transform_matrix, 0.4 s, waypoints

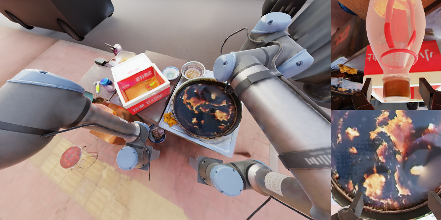R 475 -239 285, 0 0 -100, 100 -2 0, 87. L 271 647 233, 40 -59 -71, 83 56 0, 66. Camera 82 2 767, 38 15 -91, 17 -98 -9
right matrix: 0.020 1.000 -0.002 0.475 1.000 -0.020 -0.003 -0.239 -0.003 -0.002 -1.000 0.285; gripper: 0.087
left matrix: -0.391 0.831 0.395 0.271 0.589 0.556 -0.586 0.647 -0.707 0.004 -0.707 0.233; gripper: 0.066

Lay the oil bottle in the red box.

right matrix: 0.019 1.000 -0.002 0.475 1.000 -0.019 -0.005 -0.239 -0.005 -0.002 -1.000 0.285
left matrix: -0.390 0.831 0.396 0.277 0.589 0.556 -0.587 0.639 -0.708 0.004 -0.706 0.224
